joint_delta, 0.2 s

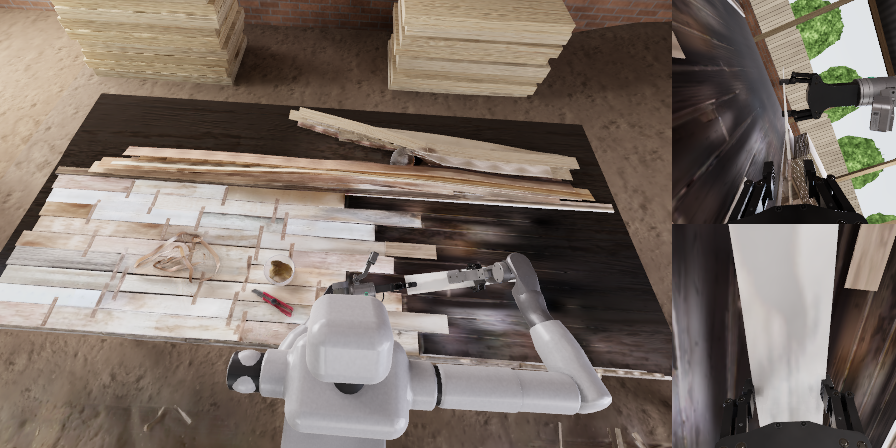R joints 108 90 -119 -101 -2 1 61, 396 -440 122, 30 6 -95, 94 18 30, 59. L joints -7 -4 31 -83 -66 44 -17, 356 -229 118, 21 -98 0, -30 -6 95, 29. Camera -95 41 1256, 51 1 -86, 7 -100 2

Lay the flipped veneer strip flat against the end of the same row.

R500500500502498499500489 L500500500500500500500501
